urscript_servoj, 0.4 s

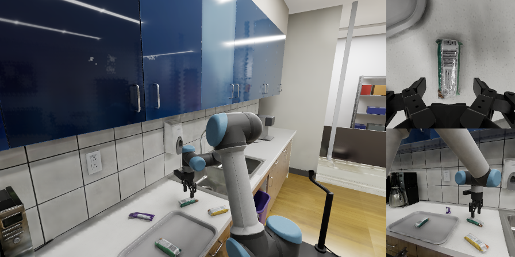R joints -212 -65 105 -130 -90 -100, 565 -196 67, 0 0 -100, 93 -38 0, 73. Camera -75 666 727, 56 -80 -23, -82 -57 0
servoj([-3.7017, -1.1333, 1.8248, -2.2643, -1.5714, -1.7439])
rq_move(37)

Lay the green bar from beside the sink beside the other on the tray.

servoj([-3.6897, -1.0759, 1.8492, -2.3428, -1.5714, -1.7329])
